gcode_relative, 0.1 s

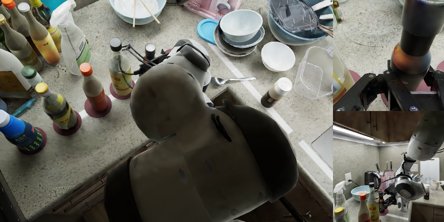R 656 182 57, 76 39 -52, 45 -89 0, 44. Camera 156 201 853, 37 -8 -92, -4 -100 7

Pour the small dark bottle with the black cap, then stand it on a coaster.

G91 G1 X0.0 Y0.0 Z0.0 A0.0 B0.0 C0.0 S4.3
